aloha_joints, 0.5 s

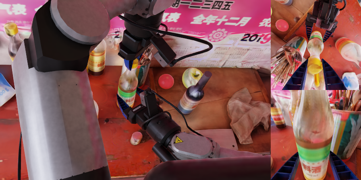R joints -31 -18 65 -77 65 33 12, 466 81 69, 84 49 -22, 50 -87 1, 62. L joints -109 39 -96 -63 -67 -78 -1, 469 84 242, 0 -1 -100, -74 67 0, 32. Camera 9 218 825, 52 -19 -83, -10 -98 16
[-1.906, 0.687, -1.681, -1.097, -1.162, -1.363, -0.024, 0.31, -0.549, -0.306, 1.134, -1.335, 1.135, 0.582, 0.205, 0.61]

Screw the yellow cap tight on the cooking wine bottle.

[-1.915, 0.691, -1.701, -1.111, -1.142, -1.340, 0.187, 0.00, -0.548, -0.306, 1.134, -1.336, 1.135, 0.582, 0.207, 0.21]
